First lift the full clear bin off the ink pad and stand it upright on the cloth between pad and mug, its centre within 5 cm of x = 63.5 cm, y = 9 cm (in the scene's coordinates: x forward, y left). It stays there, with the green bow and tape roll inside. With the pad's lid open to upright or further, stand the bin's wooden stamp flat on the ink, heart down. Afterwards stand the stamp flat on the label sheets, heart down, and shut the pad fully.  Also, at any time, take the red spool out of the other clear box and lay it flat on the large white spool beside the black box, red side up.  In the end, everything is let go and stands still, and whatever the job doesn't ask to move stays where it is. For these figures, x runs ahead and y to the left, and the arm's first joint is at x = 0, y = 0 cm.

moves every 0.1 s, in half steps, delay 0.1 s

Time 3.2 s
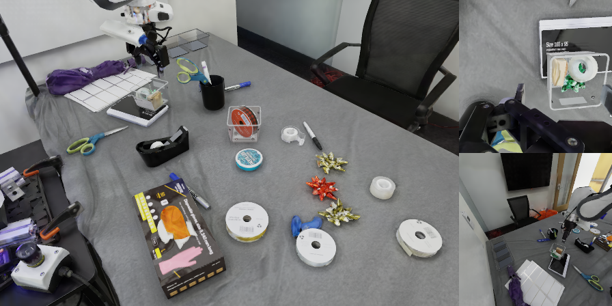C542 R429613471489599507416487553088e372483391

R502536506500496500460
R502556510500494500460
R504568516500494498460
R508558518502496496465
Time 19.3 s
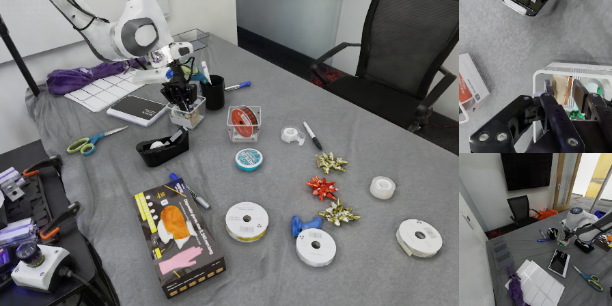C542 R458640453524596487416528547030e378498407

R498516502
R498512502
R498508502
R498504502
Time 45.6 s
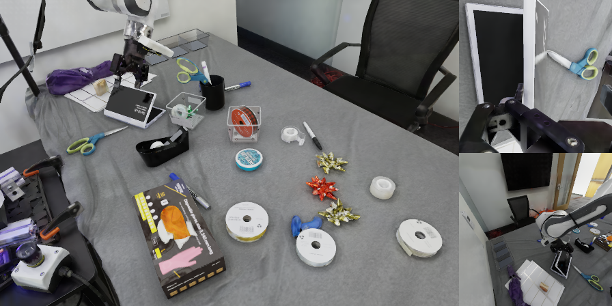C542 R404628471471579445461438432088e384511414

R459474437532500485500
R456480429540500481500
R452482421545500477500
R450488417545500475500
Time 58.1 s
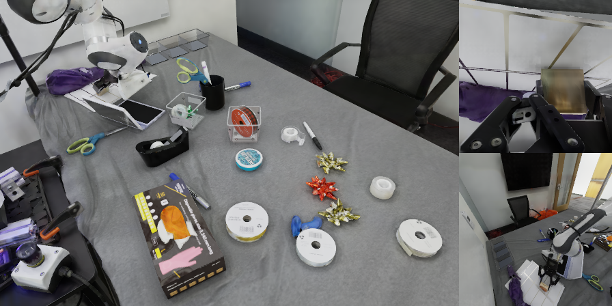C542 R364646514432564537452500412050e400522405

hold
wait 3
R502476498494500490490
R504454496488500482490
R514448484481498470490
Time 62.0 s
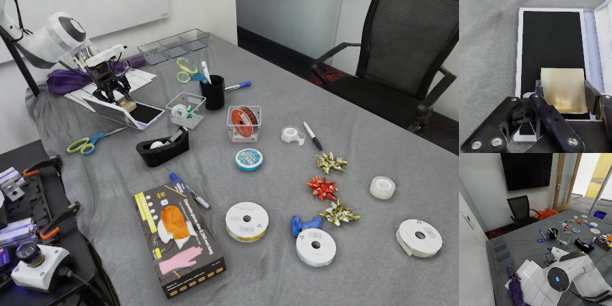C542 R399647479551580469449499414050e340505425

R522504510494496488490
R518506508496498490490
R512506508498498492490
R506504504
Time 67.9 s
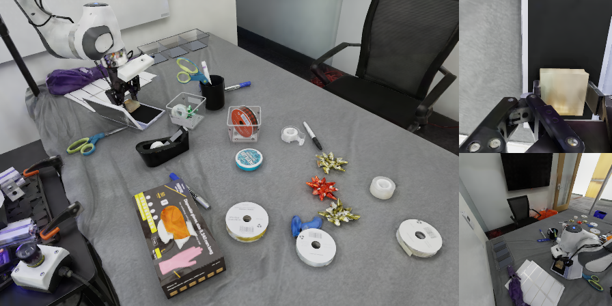C542 R401649481500600500451500413052e372497410

R500502498498500502460
R500502498498500502460
R500502498498500502460
hold
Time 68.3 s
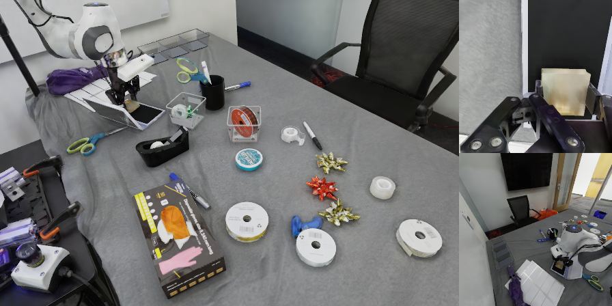C542 R401649481500600500451500413050e372497410

hold
hold
hold
R496482506
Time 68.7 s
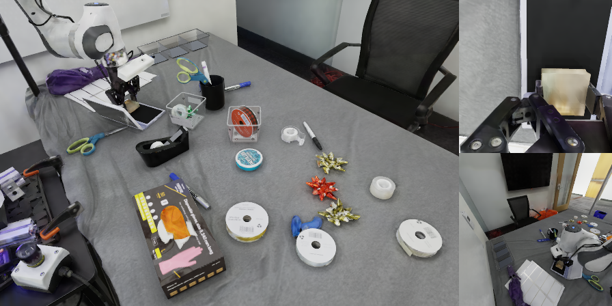C542 R401649480500600499451499413050e372497410

R494462510
R473460527
R457462543
R441474555
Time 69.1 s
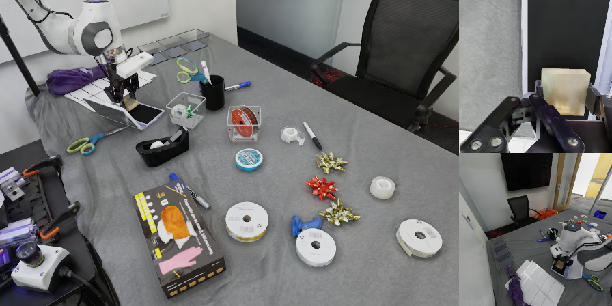C542 R399647482499600499451498413050e371496409

R433484560
R431492564
R430496566502504498490
R434502569502506498490
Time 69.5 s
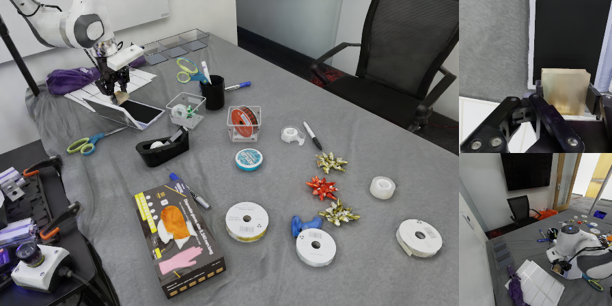C542 R389643489499600499453498412050e368495411

R436506569502506498490
R438510571502506498490
R438510571502506498490
R438510573
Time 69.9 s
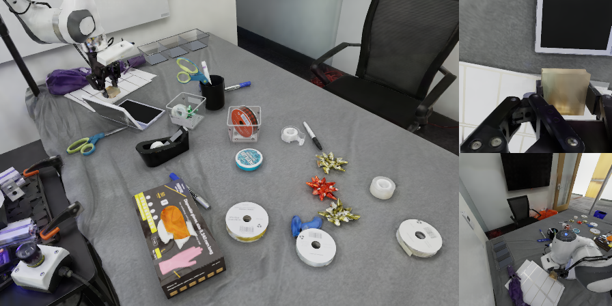C542 R379643497499600499452499412050e363497414

R438510571
R457510555
R463512551
R469514545
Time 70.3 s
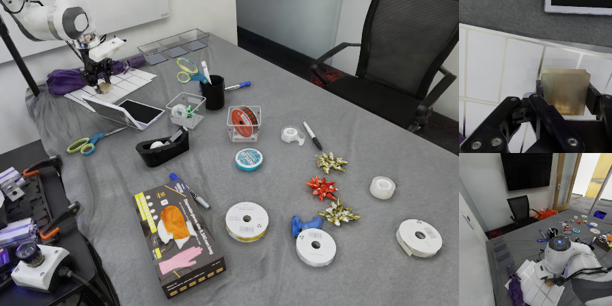C542 R370643505499600500452499412050e360500418

R469514545
R473514539
R481520532
R489526524
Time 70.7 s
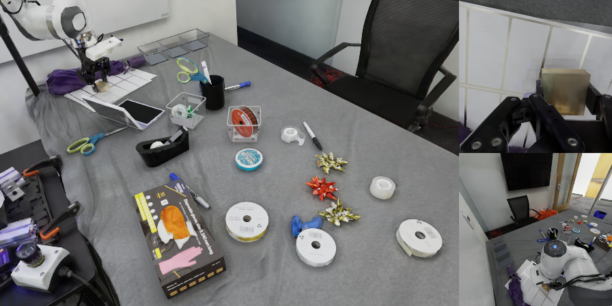C542 R366644509498600500452499412050e359502420

R496528520
R498530518
R498528518
R498528518
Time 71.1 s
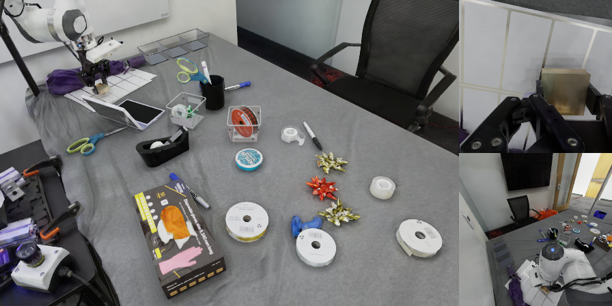C542 R365647510498600499452498412050e359504422

R498524518502504496490
R498518518504504494490
R500514518504504494490
R500510518504502494490
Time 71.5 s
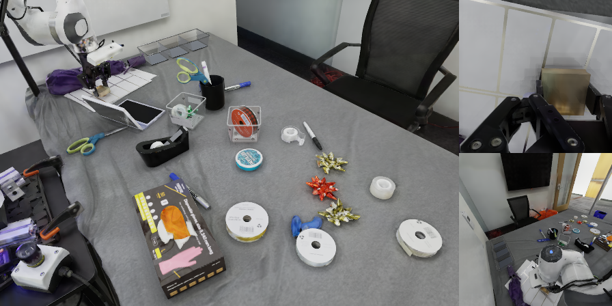C542 R365649510498600498451497413050e359506423

R502508518504502494490
R504508518504502494490
R504508516504502494490
R504508514504502494490
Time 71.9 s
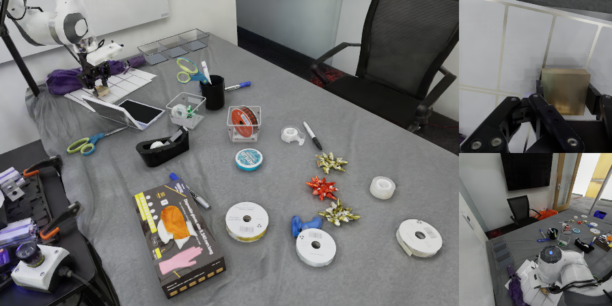C542 R364649511498600498451497413050e358507423

R504506510
R504504506
R504504504
R504504502
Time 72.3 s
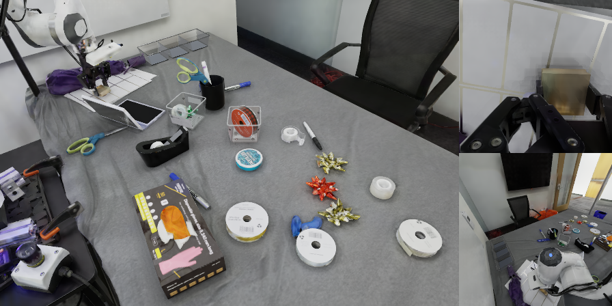C542 R364650512500600500450500413050e358507424

R504504500
R502504500
R502504498
R502504498
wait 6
R502502498500500500516
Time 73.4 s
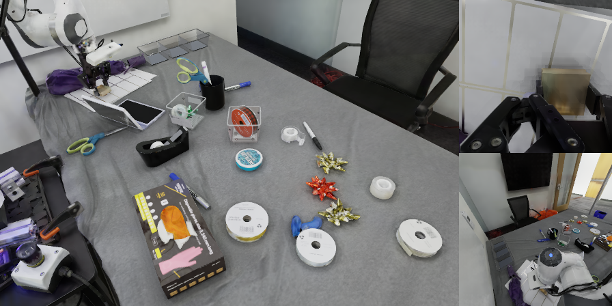C542 R365650512500600500451500413050e358507424

R502502498500500500516
R502502498500500500516
R500500500500500500510
R496492502
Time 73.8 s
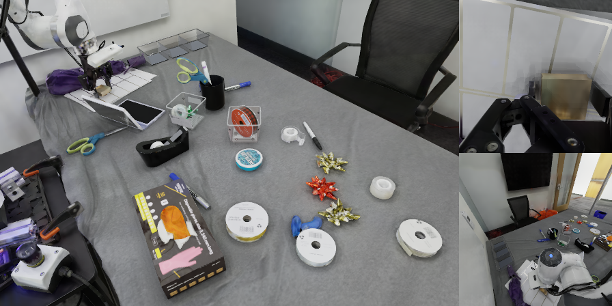C542 R365652512500600500450500413066e358508424

R494484504
R494484504
R492486500
R492488498
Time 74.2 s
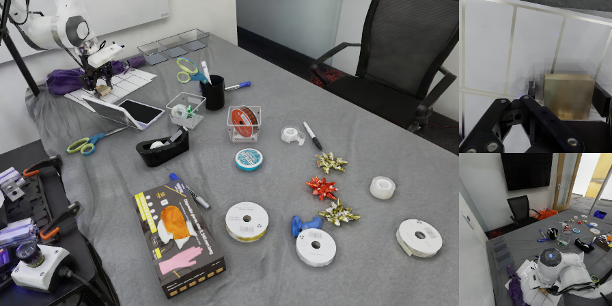C542 R366651513501600501450501413066e358508425

R494490494
R498494492
R500472490
R500452488
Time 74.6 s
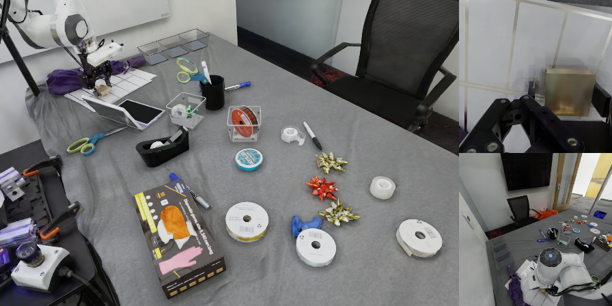C542 R365650513500600501451501413066e358508424

R499440466
R499438442
R498448414
R500456396
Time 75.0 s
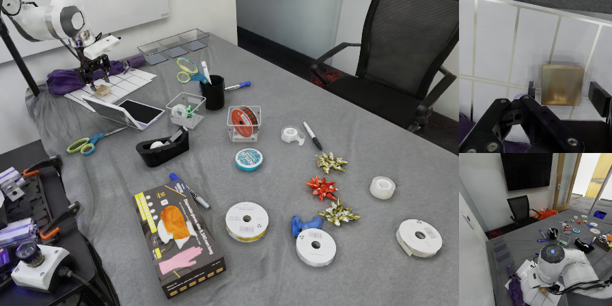C542 R365643511501600501451501413066e357502421

R500462390
R500466392
R498466394
R498466396
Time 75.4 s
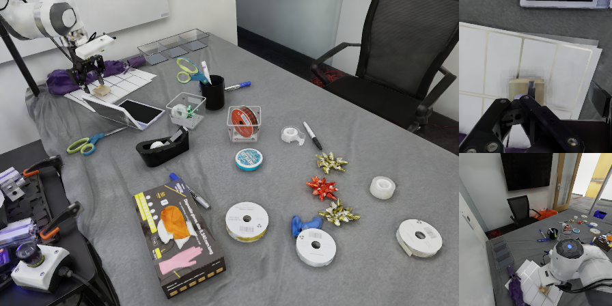C542 R365638497501600498450499413066e357493413

R498464398
R498462400
R500462400504498504500
R502462402504496504500
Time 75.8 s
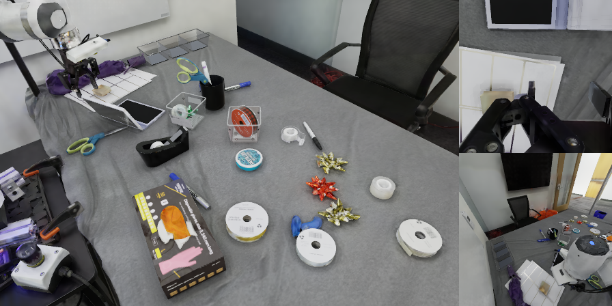C542 R365634484501600498450499414066e356486404

R518466408506498504500
R532470415506498504500
R552478427506498502500
R565486439506498502500
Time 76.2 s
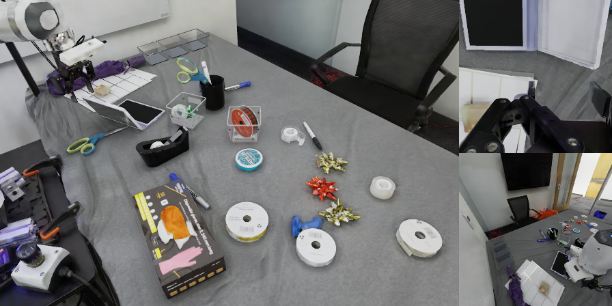C542 R368631470501600497450498413066e355480395

R573490448506498502500
R579494454506498504500
R583494462506500504500
R585494470506500502500
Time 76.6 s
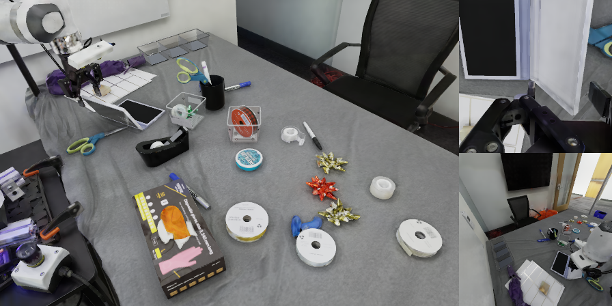C542 R379630462501600497450498413066e357477390

R580494504506498502500
R571492536506498502500
R567492566506498502500
R562496583504498504500
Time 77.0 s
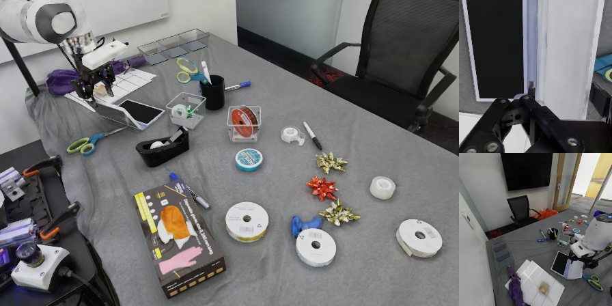C542 R390628460502600498450499413066e360477389

R560506591
R560512595
R560524597
R558534597
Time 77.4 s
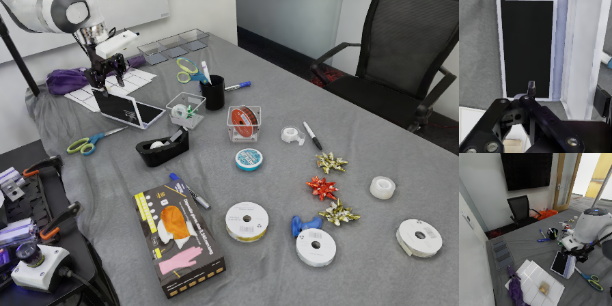C542 R398626471502600499450500413066e363480393

R556548595
R556558591
R552572585
R548578579
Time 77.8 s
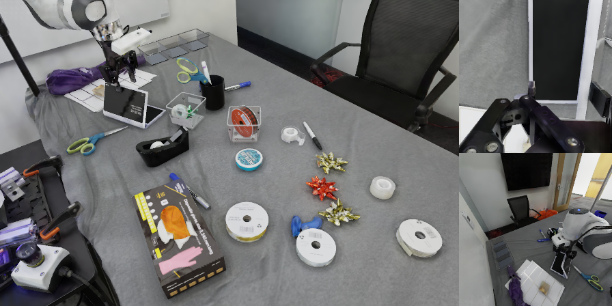C542 R404629482501600500449500414066e368487400

R537566561
R533566551
R527562543
R527560537
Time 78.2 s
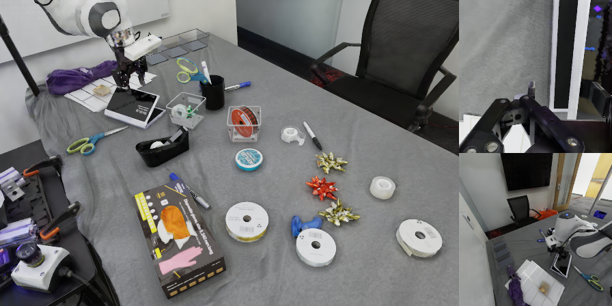C542 R408637490500600500449500414066e373495408

R523552531
R521548526
R519542522
R518538520
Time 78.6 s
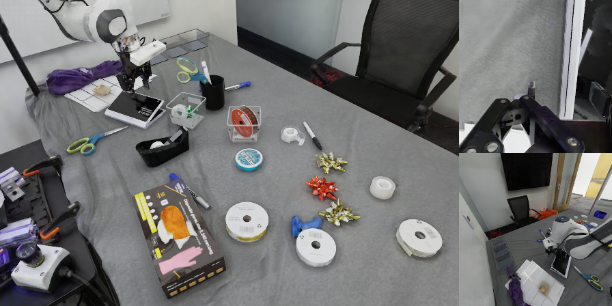C542 R409643492499600499449499414066e375500411

R518536518
R518536518
R518536518
R518536516
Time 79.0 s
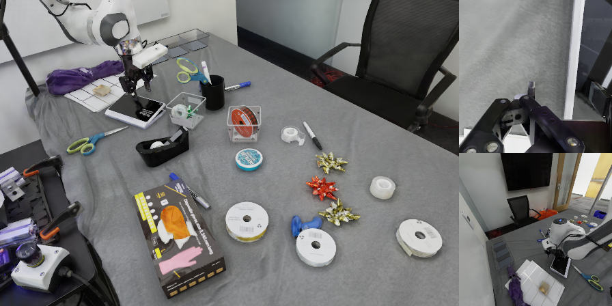C542 R410646493499600499449498414066e376503413

R516530516
R516526514
R514520512502496498500
R514518512502496496500
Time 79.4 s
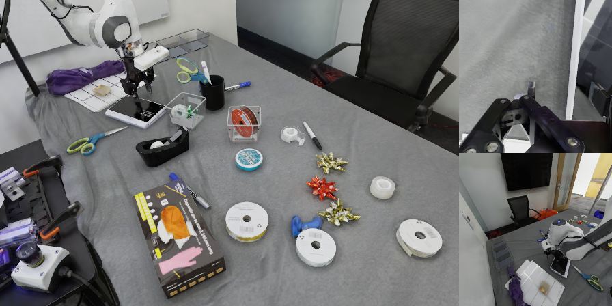C542 R410648494499600499449498414066e377505414

R514516510502496496500
R514516512502496498500
R512514510
R508512508
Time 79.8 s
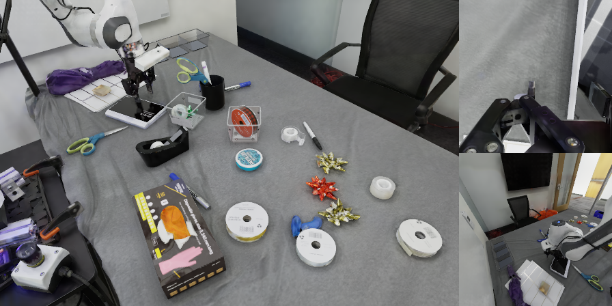C542 R411649495500600499450499414066e377505415

R506508506
R502506502
R500506500
R500506500
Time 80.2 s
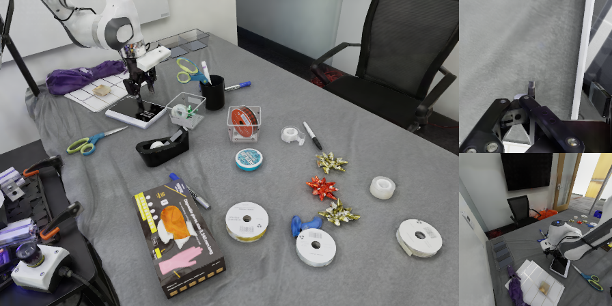C542 R412649496500600499451499413066e377506415

R500506500
R500506500
R500506500
R500506500
R500506500
R500506500
R500506500
R500482498
R500458498
R506438482500502500486
R511418464500504500486
R517410438500506500489
R518410414498506502500
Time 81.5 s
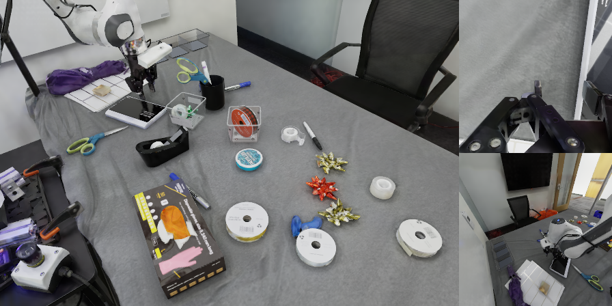C542 R415646496501600501450501413053e377504414

R516414398496508504500
R512418390496508504500
R508420390496508506500
R504420392496508506500
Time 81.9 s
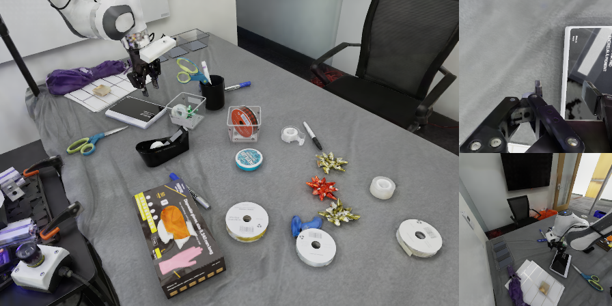C542 R422637487503600501448502415052e377497407

R504420392498508506500
R502420394498508504500
R506424394498508504500
R510426396498510504500
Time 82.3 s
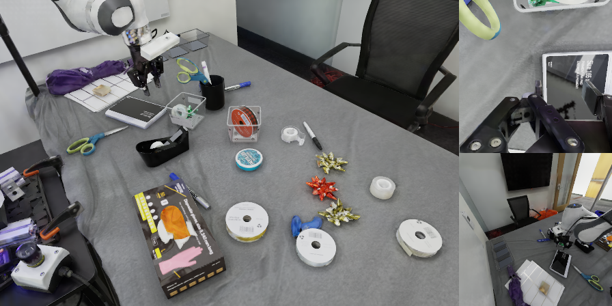C542 R427630475503600501445502417052e376490399

R516432400498510506500
R522436402498510506500
R530444409498510506500
R536448415498510504500
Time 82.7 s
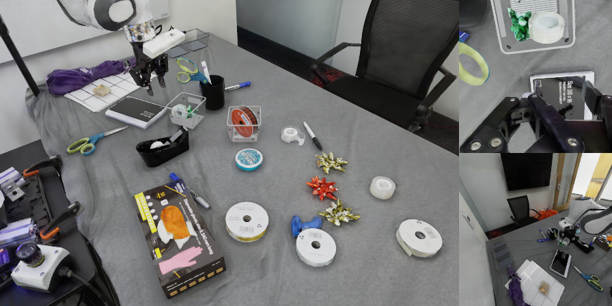C542 R434624464503600500441502419052e375485392

R542456425498510504500
R546460431498510506500
R549464437498512506500
R555466445498512506500
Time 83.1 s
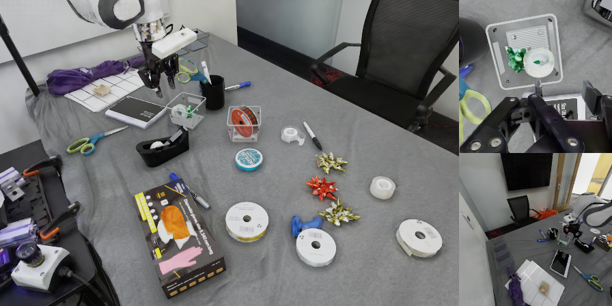C542 R445620454503600500438502422052e376483388

R559466449500512506500
R561470453500510506500
R563474457500510506500
R565480459500510506500
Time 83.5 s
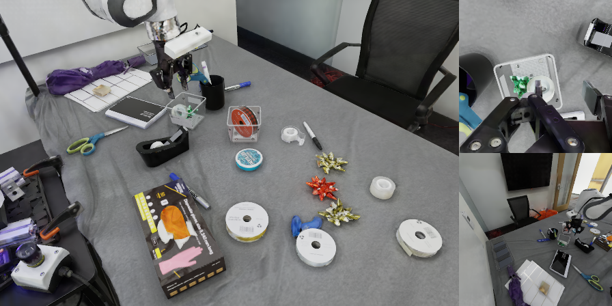C542 R456617446504600499434502425052e379484386

R569482464500512508500
R571484468500512508500
R575486474500512508500
R577488478500510506500
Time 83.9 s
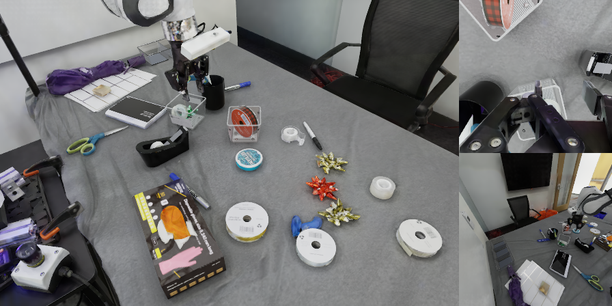C542 R469616440504600498430502428052e383486385

R578492486500510506500
R578494492502510508500
R580498500502510508500
R582500504502510508500
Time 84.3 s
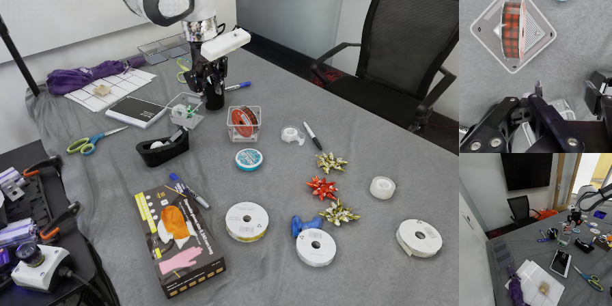C542 R482616437505600497427502431052e389491386

R558498507502508508500
R550498509502508508500
R544496511502508508500
R542492509502508506500
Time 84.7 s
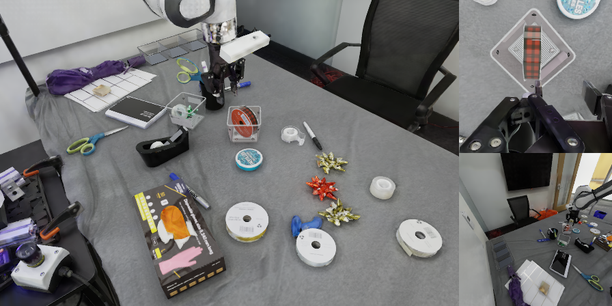C542 R492618437504600497425501434052e395498388

R534490507504508506500
R528490507504508506500
R520488504504506508500
R516488504502506508500
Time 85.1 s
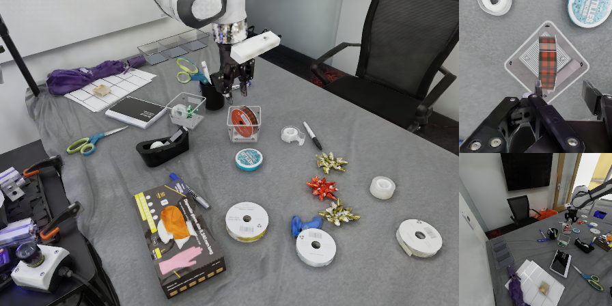C542 R499619437505600497424502435052e399503389

R514486504502506508500
R512486504504506508500
R512486504504506506500
R510486502504506506500
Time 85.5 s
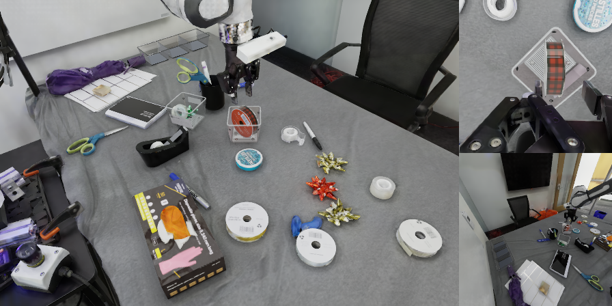C542 R502619438505600496423501436052e401506390

R504486502504506508500
R498486502504506508500
R494484502504504508500
R490484502504504506500
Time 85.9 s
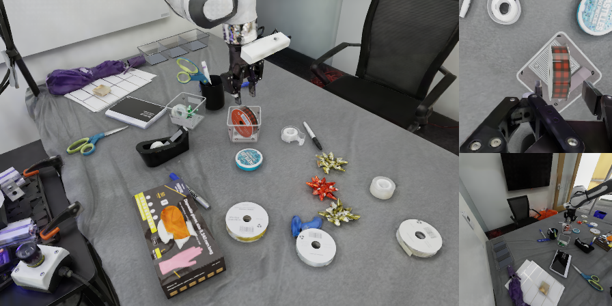C542 R505619438505600497423501436052e402508390

R488482502504504508500
R488482502504504508500
R490482502502504506500
R492486500
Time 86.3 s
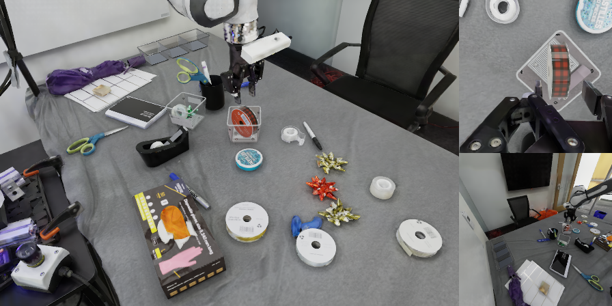C542 R504619438503600497422500437052e403508390

R492490502
R492494502
R492496500
R494496498
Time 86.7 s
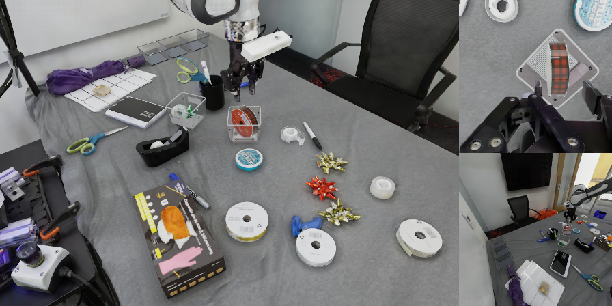C542 R504618438501600498422500438052e403508389

R496498498
R496500498
R496500498
R496502498
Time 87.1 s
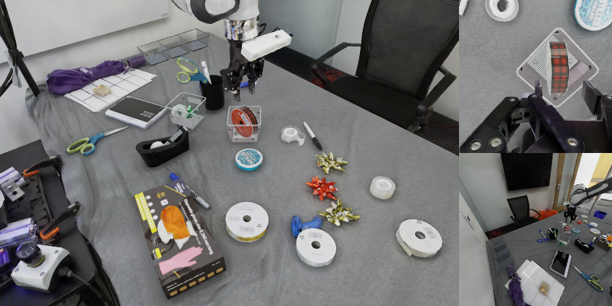C542 R504617438501600498422500438052e403508389

R496502496
R496500496
hold
hold
hold
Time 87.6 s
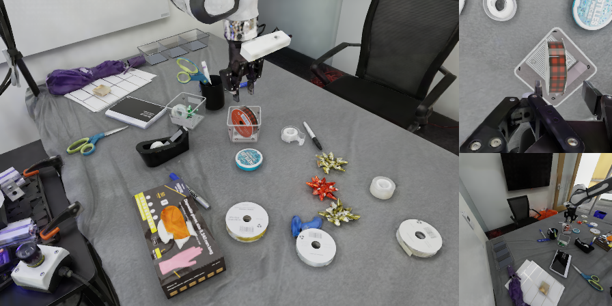C542 R503617438501600498422499438052e402508389

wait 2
R504502500
R504502502
R502518500500496498500
R502532500500492498500
R502546500500490498500
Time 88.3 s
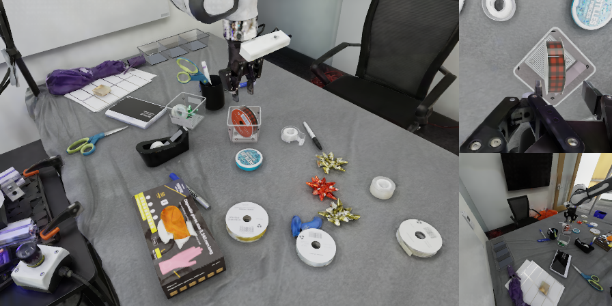C542 R503618438501600498422499438052e402507389

R504550500500488498500
R508548500500488498500
R510542500500490498500
R512536500498490498500
